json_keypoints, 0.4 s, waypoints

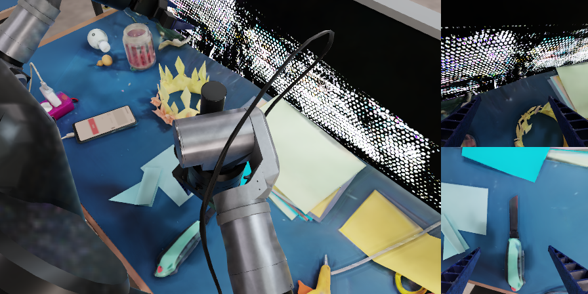R 277 -71 76, 9 18 -98, 17 -97 -16, 103. L 537 308 226, 79 -24 -56, -28 -96 2, 103. Camera 67 -325 720, 41 43 -80, 72 -69 0
{"right": {"points": [266.6, -92.4, 193.8, 266.7, -11.2, 86.0, 288.2, -131.1, 66.4]}, "left": {"points": [441.6, 336.8, 293.1, 519.1, 248.4, 226.8, 553.9, 366.8, 224.5]}}

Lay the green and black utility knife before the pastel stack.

{"right": {"points": [196.7, -72.7, 182.7, 185.7, -12.0, 62.7, 208.0, -133.4, 62.7]}}
